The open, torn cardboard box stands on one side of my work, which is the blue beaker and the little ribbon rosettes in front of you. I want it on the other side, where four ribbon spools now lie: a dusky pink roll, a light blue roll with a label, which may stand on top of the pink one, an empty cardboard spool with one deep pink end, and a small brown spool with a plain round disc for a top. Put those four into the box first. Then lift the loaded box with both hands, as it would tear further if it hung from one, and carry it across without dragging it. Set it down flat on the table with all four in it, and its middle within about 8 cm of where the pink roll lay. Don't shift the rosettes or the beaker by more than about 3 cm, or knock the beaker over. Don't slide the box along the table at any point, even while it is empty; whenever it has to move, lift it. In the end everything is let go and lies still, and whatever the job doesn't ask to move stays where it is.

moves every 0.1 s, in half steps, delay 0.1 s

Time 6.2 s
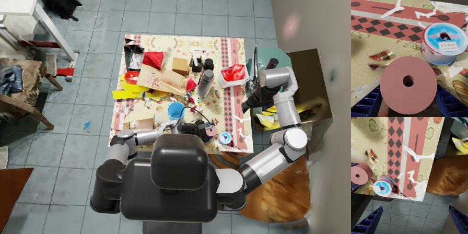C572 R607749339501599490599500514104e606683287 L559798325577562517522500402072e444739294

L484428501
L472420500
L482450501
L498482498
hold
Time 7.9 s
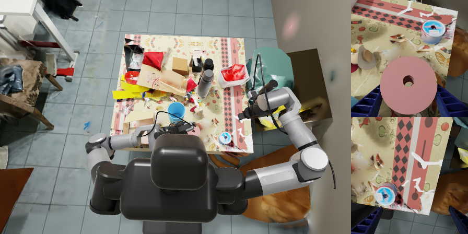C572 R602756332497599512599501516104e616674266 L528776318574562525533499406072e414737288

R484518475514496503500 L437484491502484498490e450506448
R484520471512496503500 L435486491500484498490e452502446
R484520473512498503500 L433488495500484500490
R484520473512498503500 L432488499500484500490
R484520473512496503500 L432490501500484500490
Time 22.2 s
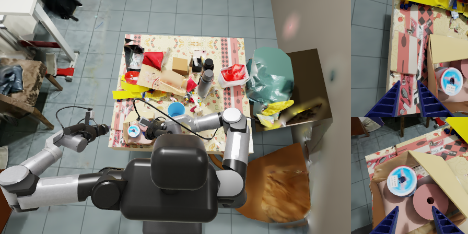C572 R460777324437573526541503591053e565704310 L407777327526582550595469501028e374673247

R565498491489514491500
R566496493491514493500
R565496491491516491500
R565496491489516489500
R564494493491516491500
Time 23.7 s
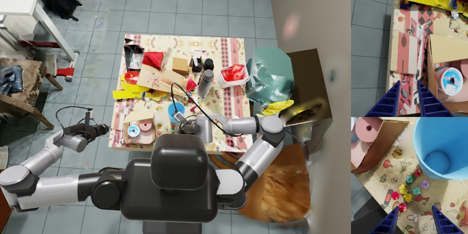C572 R512775322465590526571508570053e596692297 L407777327526582550595469501028e374673247

R556506544493516490500
R552508548491516491500
R546508555493516490500
R543508559493516490500
R537510557493514492500
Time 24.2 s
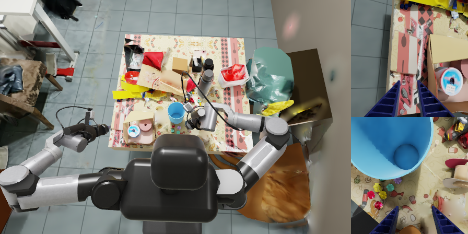C572 R526777333475594523580507559053e598690296 L407777327526582550595469501028e374673247

R537512561493514492500
R535514559493514492500
R533512560493514492500
R521508534496508494500e485516509
R518508529498508494500e487518509
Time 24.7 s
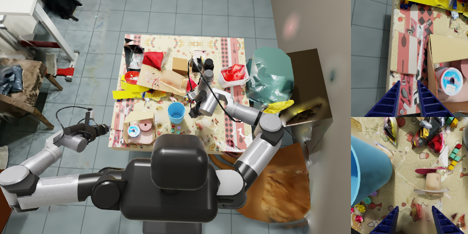C572 R534779348484597519587505550053e593691300 L407777327526582550595469501028e374673247

R516512531496508496500
R519510533496508496500
R514506523498506496500
R507510515
R505514512
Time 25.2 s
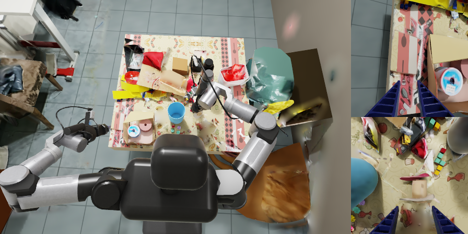C572 R538781354488598518589503545053e589694302 L407777327526582550595469501028e374673247

R505516510498502498500
R504514506
R502512504
R502512506
R502512506498502500500
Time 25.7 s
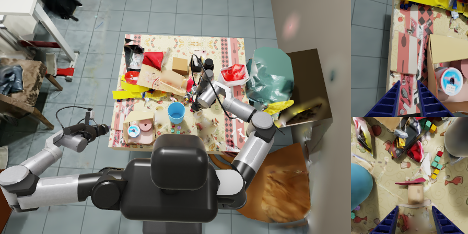C572 R539784357489598517590502544053e587696303 L407777327526582550595469501028e374673247

R504512504
R502508500
R500504498
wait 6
R498524502
R498544504
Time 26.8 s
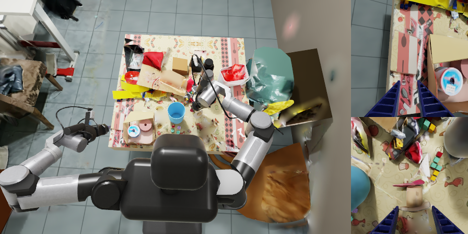C572 R539786358489598516590503543053e586697304 L407777327526582550595469501028e374673247

R500552502
R498550506
R498542506
R498534504
R500518504500500498467
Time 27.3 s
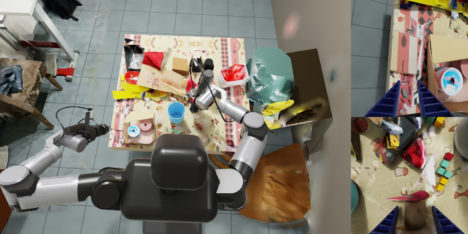C572 R538798359489598516590503543053e582703304 L407777327526582550595469501028e374673247

R500506500500500498467
R502498502502500498480
R500498502500500500489
R500498502500500500489
R502498502500500500489
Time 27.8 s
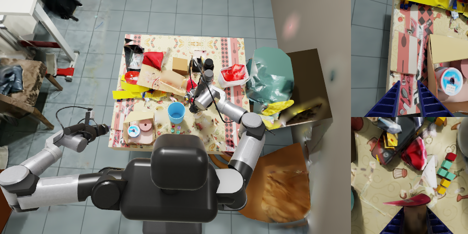C572 R538800359490598516590502543031e581704305 L407777327526582550595469501028e374673247

R498474498
R496450496
R485430491
R478424480
R483452487e512490497
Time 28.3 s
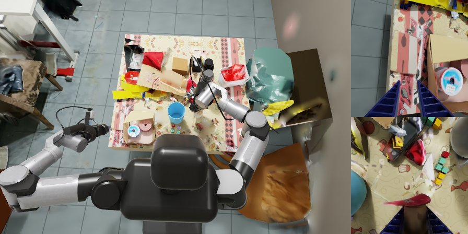C572 R537789357490598516591502542031e584700305 L407777327526582550595469501028e374673247

R492484499e504506496
hold
hold
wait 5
R498496474502492502490
R498494448504484504490
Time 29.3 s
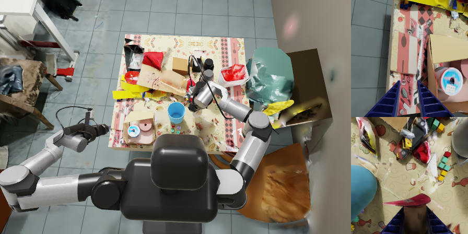C572 R535785355489598516590502544031e586698304 L407777327526582550595469501028e374673247

R493492432504480506490
R487492431502478506490
R479492431502476506490
R475490434505474508490
R465490437505474508490
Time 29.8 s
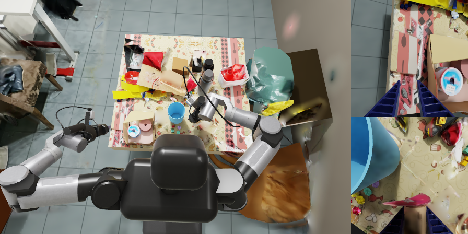C572 R532783339481597517580505560031e595697298 L407777327526582550595469501028e374673247

R461490443502476506490e509512489
R452490450502480504490e496518500
R444488454502482504490
R439488461502482504490
R438488471502484504490
